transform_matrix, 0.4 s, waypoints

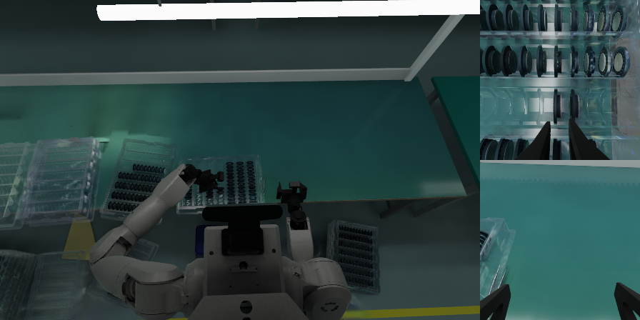R 455 -247 129, 93 1 -37, 2 -100 3, 89. L 471 106 76, 2 -53 -85, -100 -4 0, 16. Camera -17 19 1361, 44 -2 -90, -2 -100 2
right matrix: 0.367 0.018 0.930 0.455 0.031 -0.999 0.007 -0.247 0.930 0.027 -0.367 0.129; gripper: 0.089
left matrix: 0.030 -0.999 0.023 0.471 -0.845 -0.038 -0.534 0.106 0.534 -0.003 -0.845 0.076; gripper: 0.016

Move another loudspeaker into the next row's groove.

right matrix: 0.368 0.018 0.930 0.454 0.031 -0.999 0.007 -0.247 0.929 0.027 -0.368 0.127
left matrix: 0.035 -0.999 0.018 0.476 -0.844 -0.040 -0.535 0.098 0.535 0.003 -0.845 0.049; gripper: 0.018
